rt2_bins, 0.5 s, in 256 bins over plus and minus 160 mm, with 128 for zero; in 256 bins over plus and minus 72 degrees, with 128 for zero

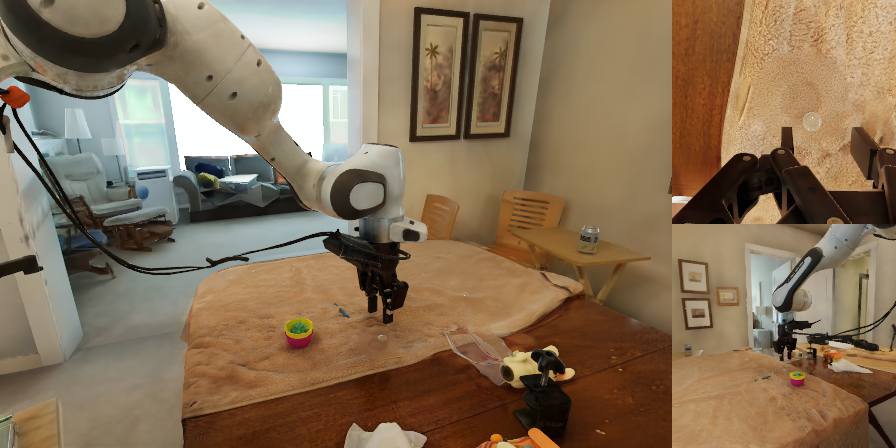R 674 -50 74, 1 -1 -100, 18 98 -1, 48. Camera 202 -455 441, 63 73 -27, 75 -66 -1

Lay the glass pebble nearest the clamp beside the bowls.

0 128 128 128 128 128 128 117
